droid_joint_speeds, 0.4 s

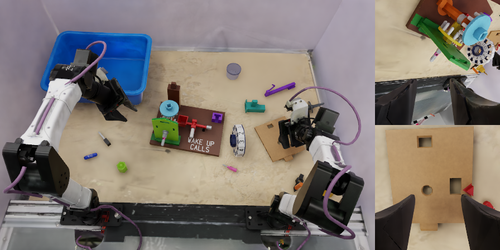R joints -25 74 37 -18 -26 -38, 287 -378 68, 63 17 -75, 34 -94 7, 60. L joints -4 87 81 -67 26 -41, 288 189 206, 22 -45 -87, 49 -72 50, 44. Camera -158 -1 963, 47 0 -88, 2 -100 2

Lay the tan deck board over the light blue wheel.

[0.01, 0.00, 0.01, -0.02, 0.00, 0.00, 0.33, 0.00, 0.00, 0.00, 0.00, 0.00, 0.00, 0.51]
